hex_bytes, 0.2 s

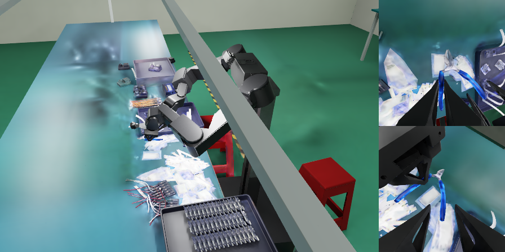R -194 902 1300, -59 67 -44, -71 -18 68, 48. L -208 913 1217, -21 96 19, -8 -21 98, 10. Camera 1048, 0 56 83, 100 0 0

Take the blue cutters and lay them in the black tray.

7E57FD7F97FD7FD7ED869800800800800800800FFF
